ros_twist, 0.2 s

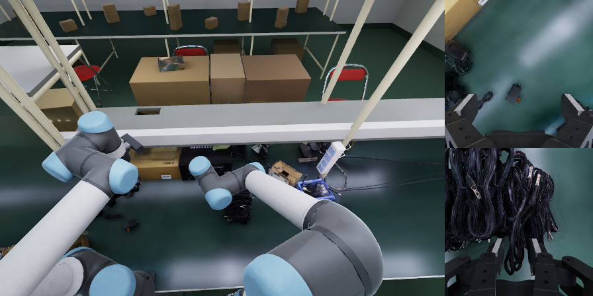R 322 -72 125, -1 -31 -95, -100 3 0, 27. L 336 288 317, 1 0 -100, -66 -75 -1, 85. Camera -96 -50 967, 66 -2 -75, -4 -100 0

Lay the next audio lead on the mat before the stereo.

right_twist: {linear: {x: -0.013, y: 0.006, z: 0.053}, angular: {x: -0.01, y: 0.01, z: 0.00}}
right_gripper: {position: 0.000}
left_twist: {linear: {x: 0.000, y: 0.000, z: 0.000}, angular: {x: 0.00, y: 0.00, z: 0.00}}
left_gripper: {position: 0.085}
